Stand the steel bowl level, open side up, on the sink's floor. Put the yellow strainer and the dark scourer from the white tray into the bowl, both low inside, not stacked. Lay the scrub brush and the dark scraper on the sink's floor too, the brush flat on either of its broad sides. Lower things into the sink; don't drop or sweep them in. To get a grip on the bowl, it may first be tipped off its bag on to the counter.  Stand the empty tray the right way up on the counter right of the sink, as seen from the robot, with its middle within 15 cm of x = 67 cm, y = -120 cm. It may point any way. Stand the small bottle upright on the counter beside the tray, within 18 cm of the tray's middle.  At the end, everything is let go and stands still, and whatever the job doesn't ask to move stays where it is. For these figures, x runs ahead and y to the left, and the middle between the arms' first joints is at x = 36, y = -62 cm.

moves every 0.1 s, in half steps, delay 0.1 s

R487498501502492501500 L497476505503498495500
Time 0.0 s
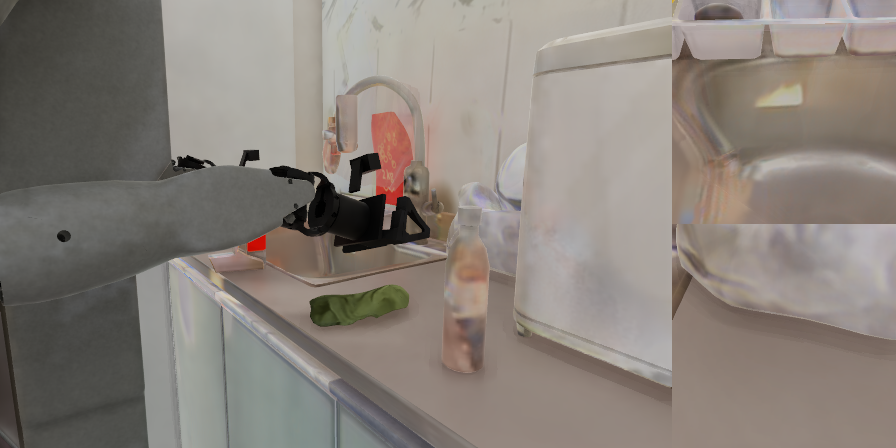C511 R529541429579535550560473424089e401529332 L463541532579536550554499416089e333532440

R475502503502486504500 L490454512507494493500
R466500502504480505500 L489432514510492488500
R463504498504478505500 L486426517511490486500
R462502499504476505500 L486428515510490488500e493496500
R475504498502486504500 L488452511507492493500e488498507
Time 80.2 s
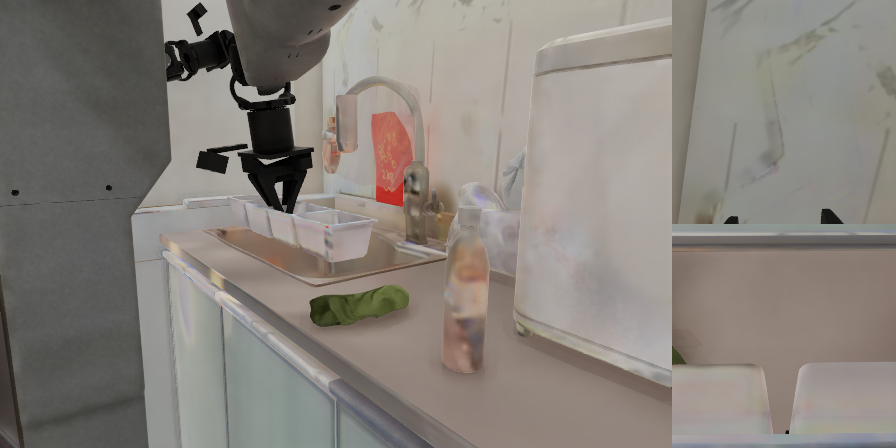C511 R484531410511599507444500583003e507459304 L445446549568470567566484426030e329531483

R533504419e429438415
R520504439e452452442
R529502438e449448446
R535500439
R528500454
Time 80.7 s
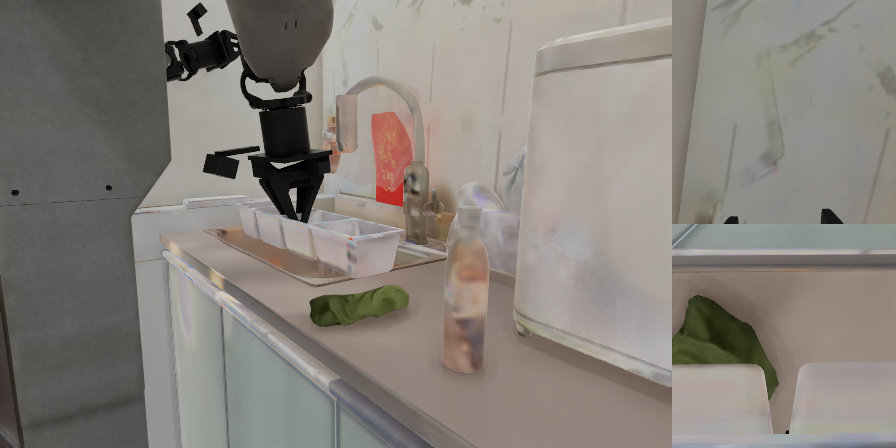C511 R489532398509599509442498582003e494448289 L445446549568470567566484426030e329531483

R535500442
R538502441
R532502451
R540504438497504498498
R540504438
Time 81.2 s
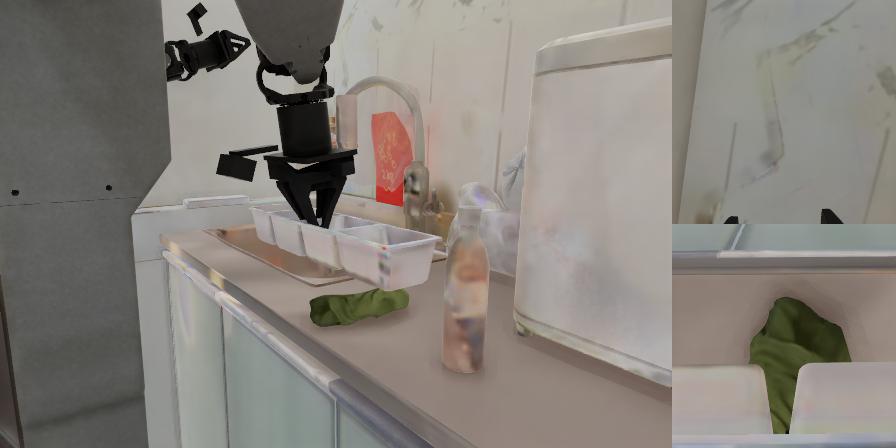C511 R497531386511599507443500582003e484438281 L445446549568470567566484426030e329531483

R530502453
R538502441495504497498e468456484
R540504442e467452485
R526506453
R534508434494506498498
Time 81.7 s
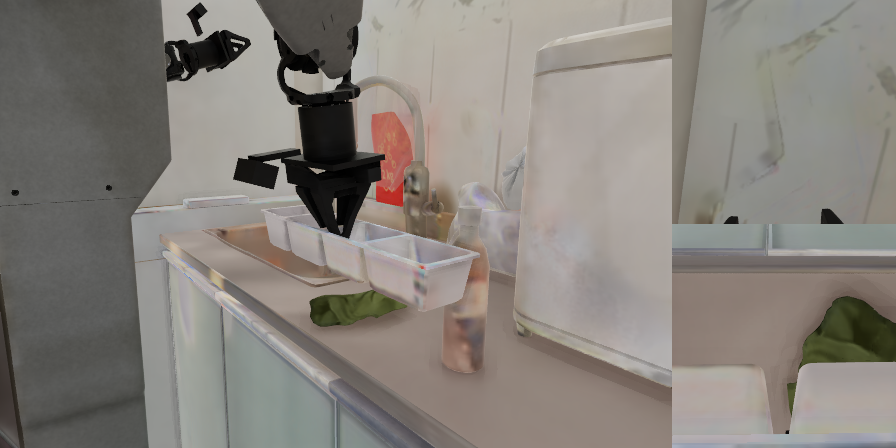C511 R503532376509599509443498582003e476430277 L445446549568470567566484426030e329531483

R538506441
R542506435
R549508425
R548508426e478456497
R546508430e487458501
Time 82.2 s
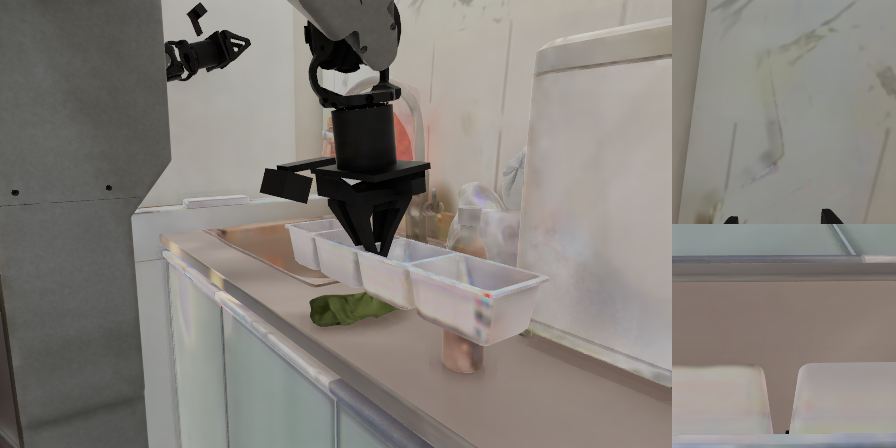C511 R513534361510599508444499583003e468422274 L445446549568470567566484426030e329531483

R543512426
R546516418
R532508451
R529506455e503476507
R533508450e506472509
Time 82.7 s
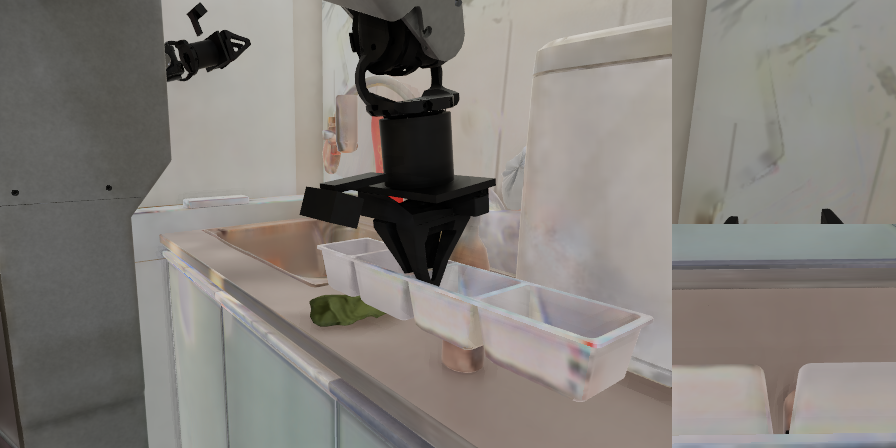C511 R521536349510599507444500583003e466416274 L445446549568470567566484426030e329531483

R531510449
R537512436495502497498
R539508444
R533506457
R539506444e511480509
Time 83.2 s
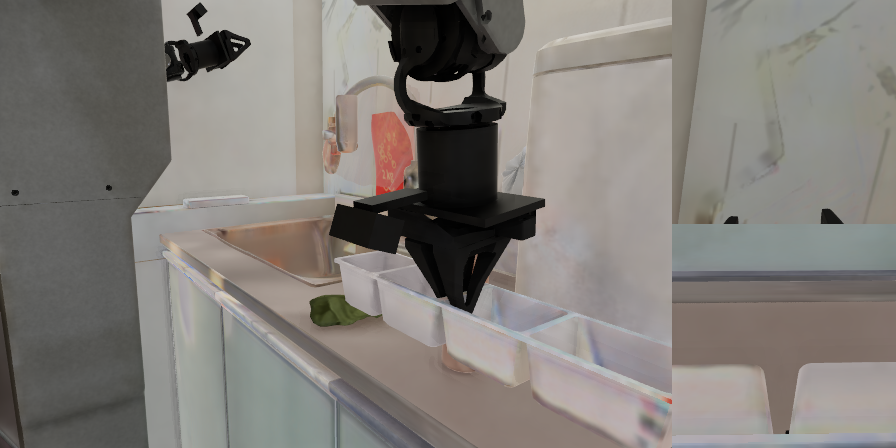C511 R529539336509599507443500582003e467412275 L445446549568470567566484426030e329531483

R540510442e515480510
R533512445
R540516435494502498498
R545514446
R544518450
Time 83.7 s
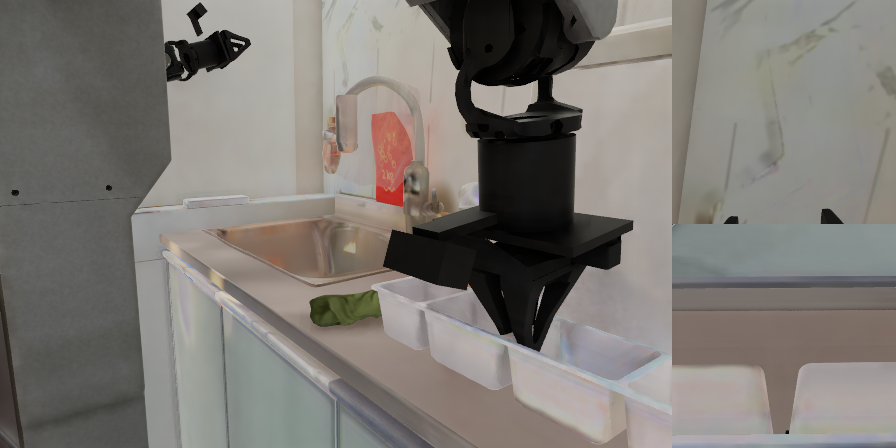C511 R536541326509599507443500582003e469411277 L445446549568470567566484426030e329531483

R554530461e532520509
R557542482e545534512
R542540494
R530540498
R528538504
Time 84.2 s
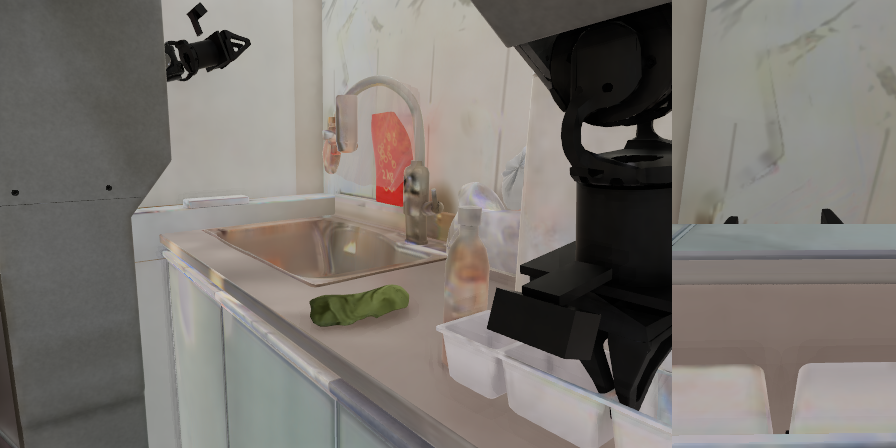C511 R548548320510599506444500583003e476417278 L445446549568470567566484426030e329531483

R526532500
R516526498
R505514503500500500526
R502506501500500500526
R505502496501502498520
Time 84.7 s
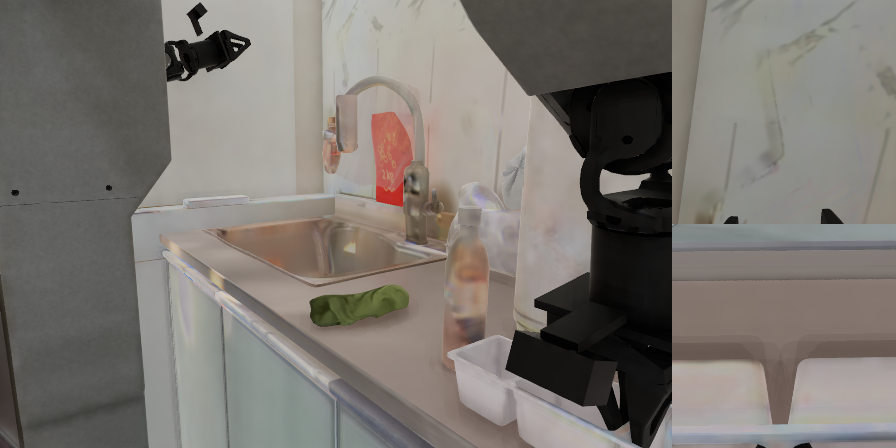C511 R551553320509599507444500583024e479422279 L445446549568470567566484426030e329531483

R505502496
R505500496
R504498498
hold
R498462496
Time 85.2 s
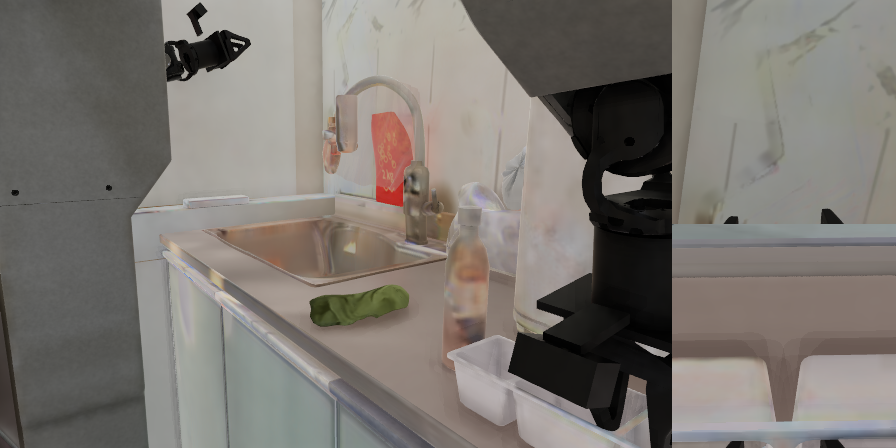C511 R551553320510599507444500583027e478419279 L445446549568470567566484426030e329531483

R493422496
R485402509499502497507
R488400526501504491507e466416504
R477412547504506491513e471422508
R464422548504506493510
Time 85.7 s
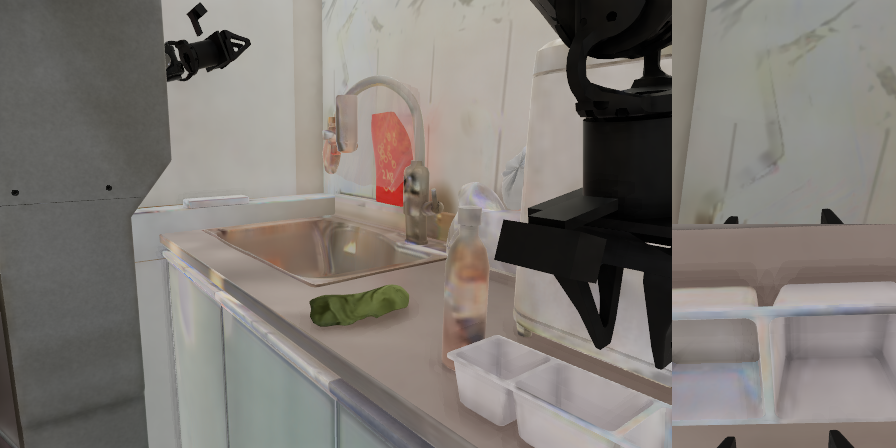C511 R550533325516598508446502584036e471408278 L445446549568470567566484426030e329531483

R459426552505506496514
R470424554504508493509
R470428561504506491511
R473430568504504491507e476452511
R468448568503502495507e490460512
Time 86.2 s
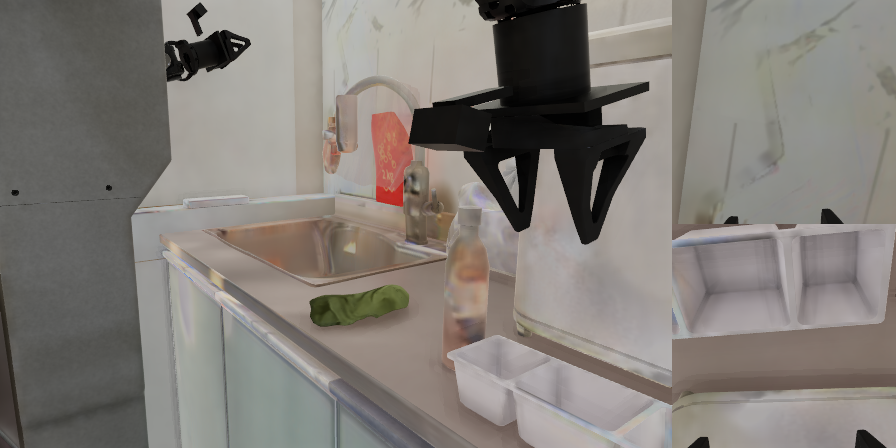C511 R542518338520597511451500587053e465398279 L445446549568470567566484426030e329531483

R467462562501502498500
R472484539
R477486542
R479486546
R480486549
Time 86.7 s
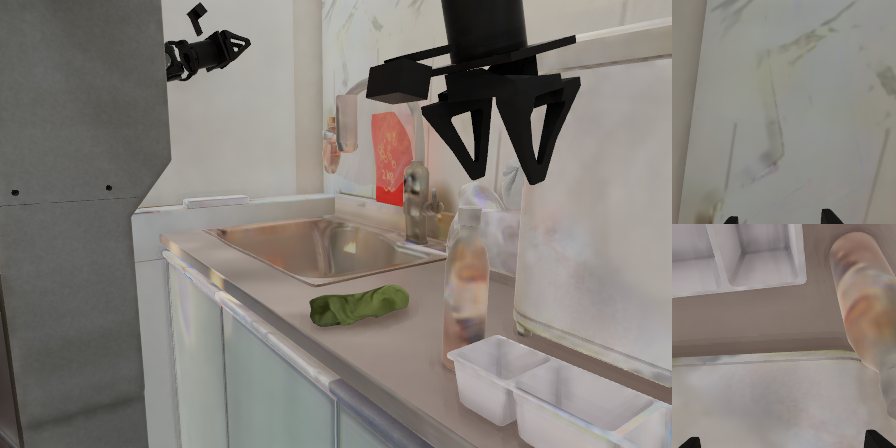C511 R537510351524597510454502589058e464393281 L445446549568470567566484426030e329531483

R481496533e510494507
R486498522e510492507
R485500519
R485498523
R490496522
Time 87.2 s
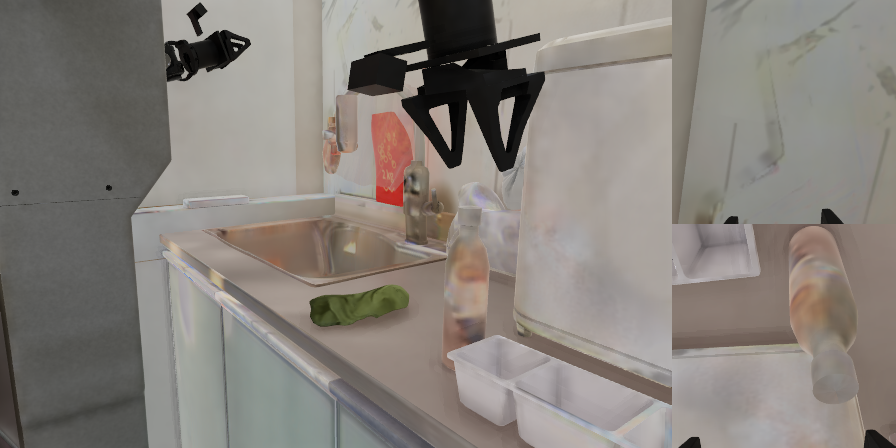C511 R534509357522597511453501588058e466393282 L445446549568470567566484426030e329531483

R491500518
R491500518
R491498518
R488498518
R492500512
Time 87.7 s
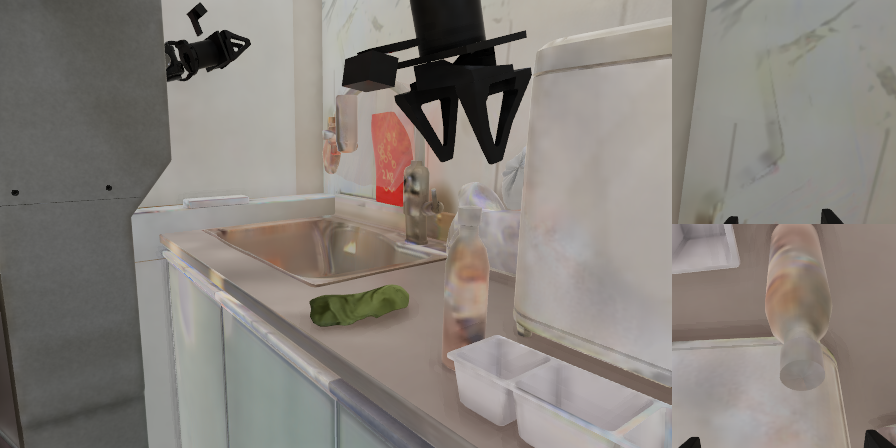C511 R533508360523597511453501588058e467394282 L445446549568470567566484426030e329531483

R496500507
hold
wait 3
R503530507501500498493
R507560512501500498493
R504550512502500501495
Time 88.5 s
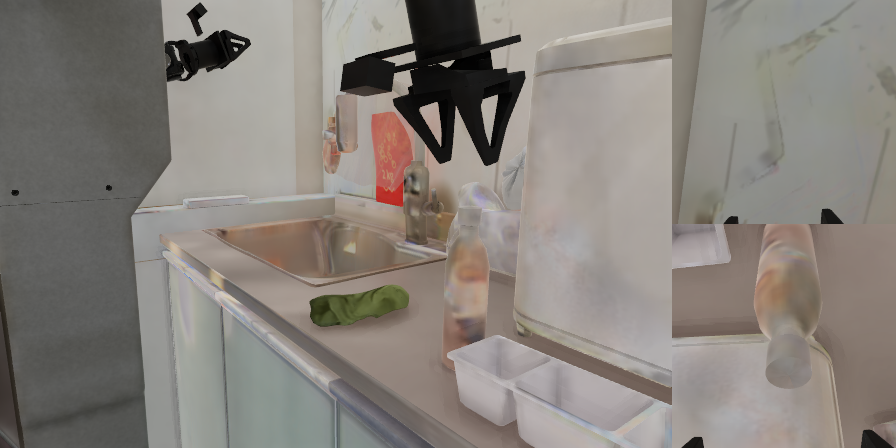C511 R533510363524596512453501588053e469396282 L445446549568470567566484426030e329531483

R502550508499500504495
R510548507500500500495
R514536504
R505536508
R507534504
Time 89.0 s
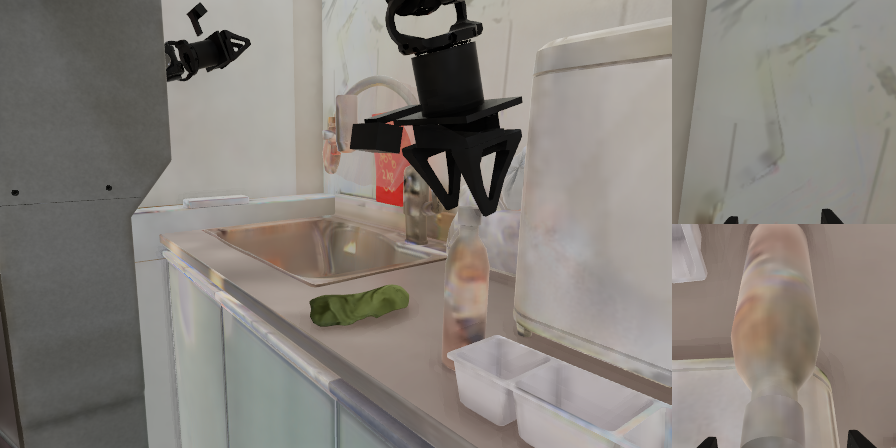C511 R534521365523596513452500588046e476406281 L445446549568470567566484426030e329531483

R509530501
R504518501499500502472
R500506500500500500472
R502502497500500500484
R502500497500500500490
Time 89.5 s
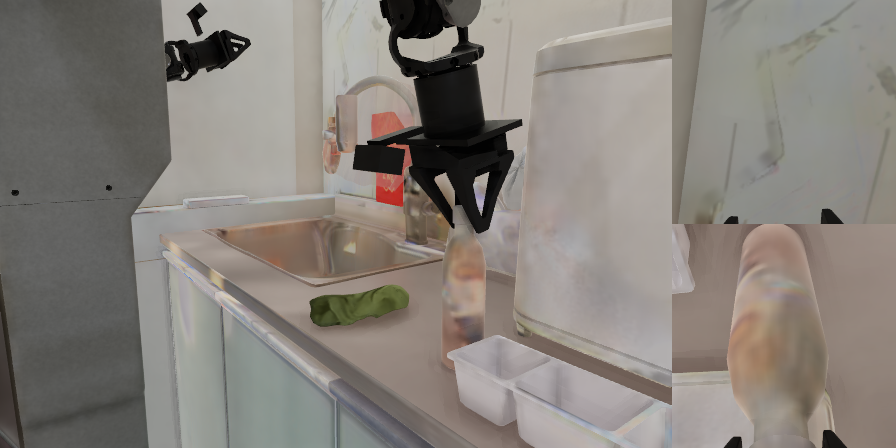C511 R535525366523596512452500588028e479409281 L445446549568470567566484426030e329531483

R502500497498500499491
R502500497498500499491
R503488499
R503476499
R504468501
R504464501
R505472503e495476504
R501488503e499484504
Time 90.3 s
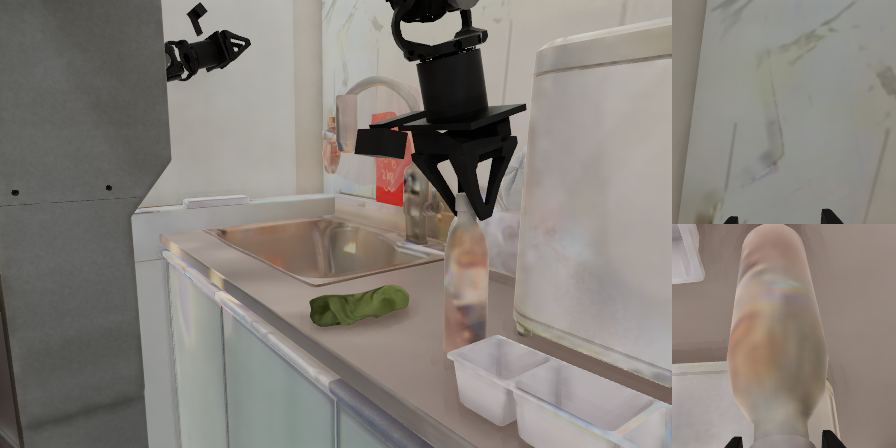C511 R536521365523597512453501588028e477407281 L445446549568470567566484426030e329531483

hold
R494500501
R496498502
R498498503
hold
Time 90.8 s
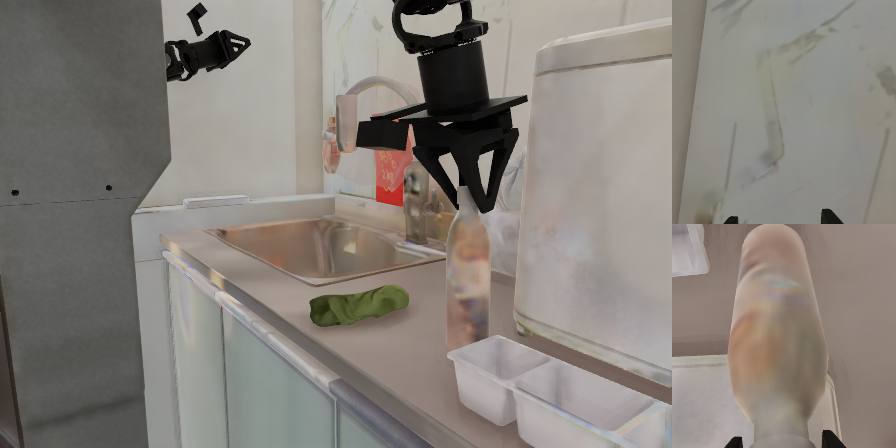C511 R536520365523597511453501588028e478406282 L445446549568470567566484426030e329531483

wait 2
R513498502
R525500502
R547500502
R561502501
R561504490
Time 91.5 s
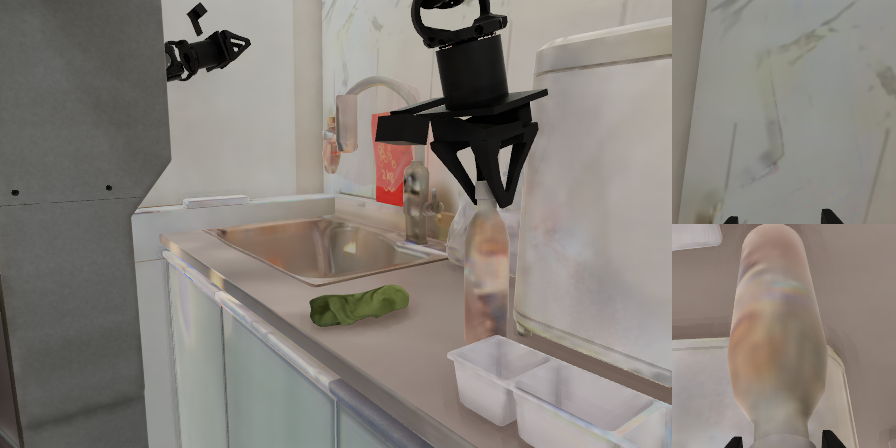C511 R542519365524596511453502588028e478407282 L445446549568470567566484426030e329531483

R559504476
R552504453
R550502437e500474507
R533500452e501470510
R530504446
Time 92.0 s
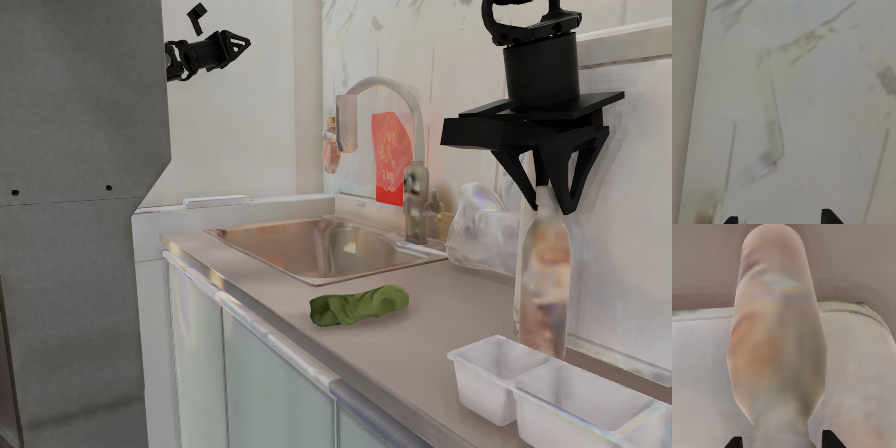C511 R554519358523597513452499588028e480409283 L445446549568470567566484426030e329531483

R535506442
R533502452
R528514461
R520526465e513500509
R514530478e516502508
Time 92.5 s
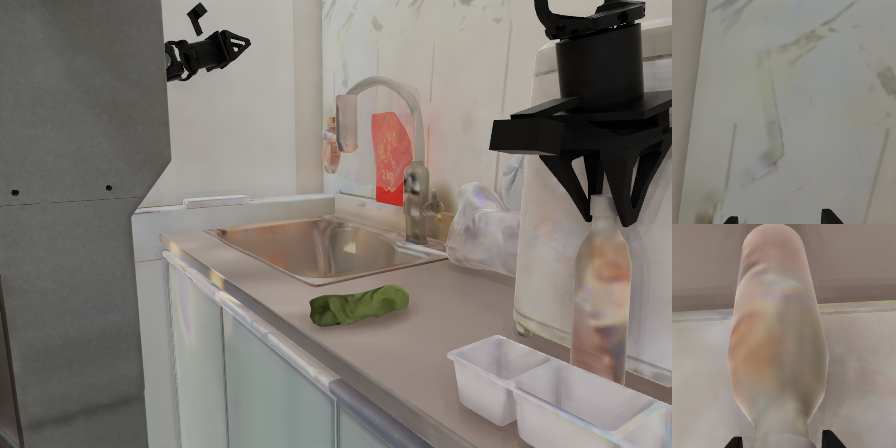C511 R561521348523597512453500588028e480406283 L445446549568470567566484426030e329531483

R508528481
R499518494499500502528
R503506499500500500528
R503502499500500500520
hold
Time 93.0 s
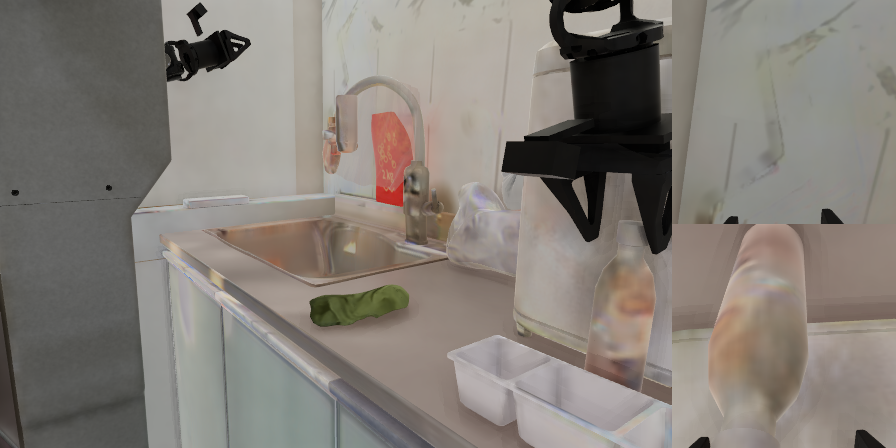C511 R562524345522597511453501588052e482406284 L445446549568470567566484426030e329531483

hold
hold
hold
R493470496
R484438492
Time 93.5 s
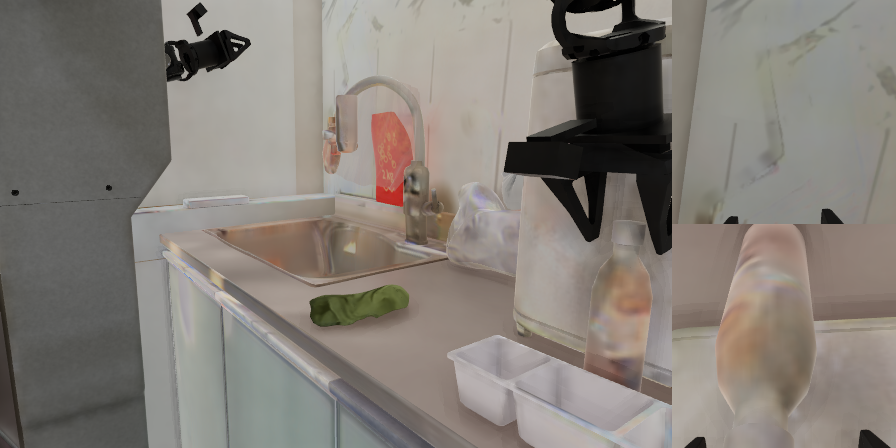C511 R562524346522597512453500588054e480403285 L445446549568470567566484426030e329531483

R468416484
R461406472e442386520
R445412471e432384525
R431422463e422388525
R448448473e441428517
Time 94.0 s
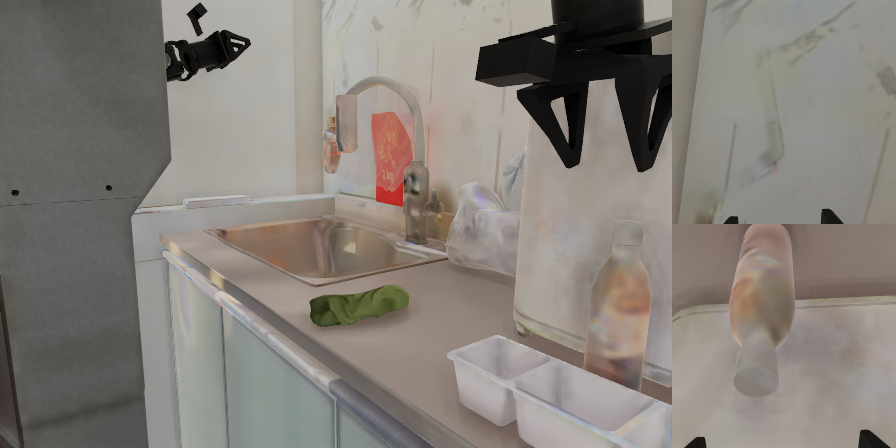C511 R553507343523597512452500588054e472388287 L445446549568470567566484426030e329531483

R479468489e467462510
R498488496
hold
hold
hold
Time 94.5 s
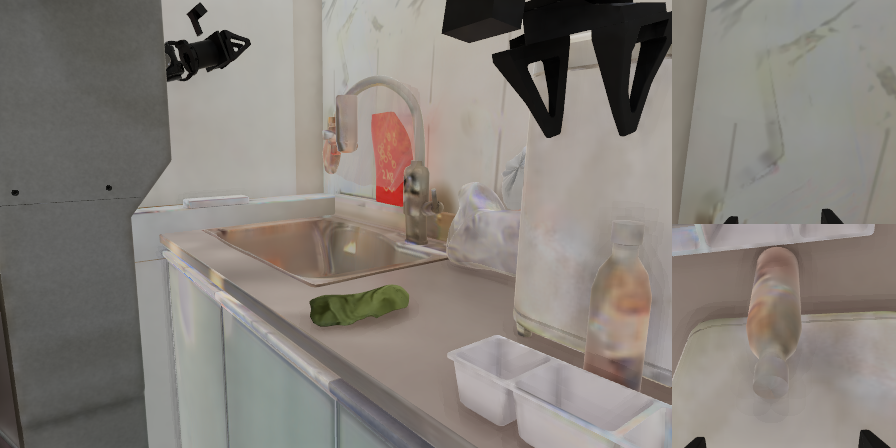C511 R549502339523597511453502588054e465379289 L445446549568470567566484426030e329531483

hold
hold
hold
hold
hold
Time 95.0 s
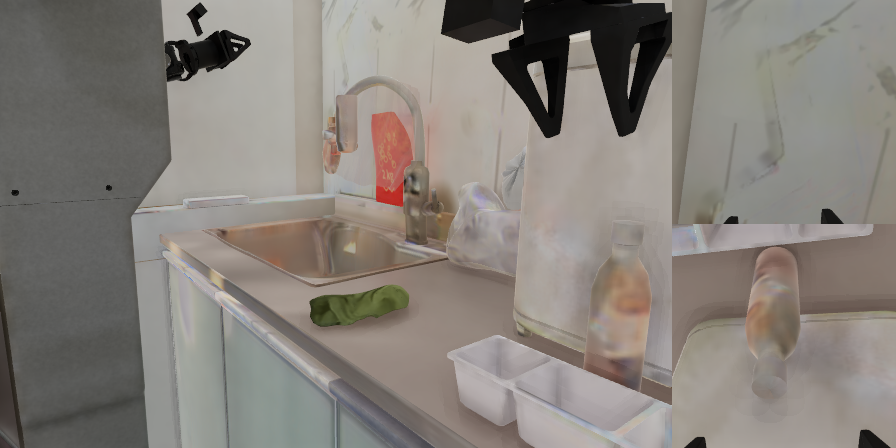C511 R549502339523597511453502588054e465379289 L445446549568470567566484426030e329531483

hold
hold
hold
hold
hold
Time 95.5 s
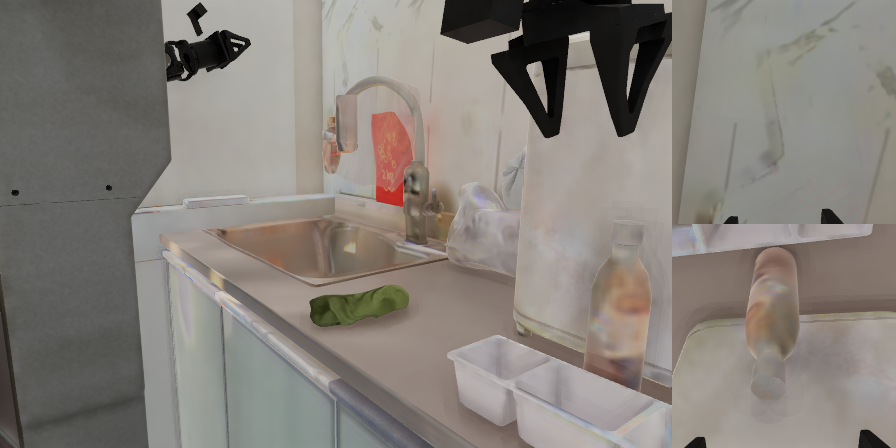C511 R548502339523597511453502588054e465379289 L445446549568470567566484426030e329531483

done
